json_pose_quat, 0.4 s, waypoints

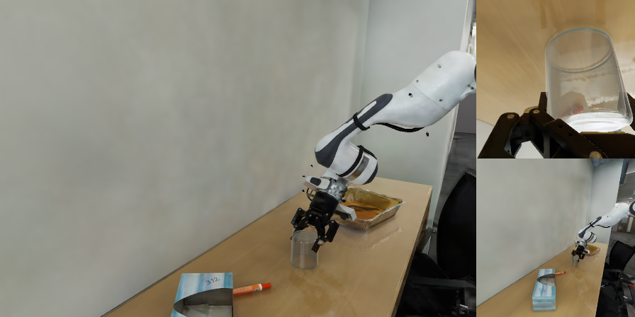R 612 -17 61, 19 61 -77, -94 33 3, 79. Camera 309 771 518, 55 -80 -23, -82 -57 0
{"arm": {"position": [0.612, -0.017, 0.061], "rotation": [0.265, -0.540, 0.772, 0.207], "gripper": 0.079}}

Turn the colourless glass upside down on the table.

{"arm": {"position": [0.616, -0.015, 0.059], "rotation": [0.282, -0.539, 0.765, 0.212], "gripper": 0.039}}
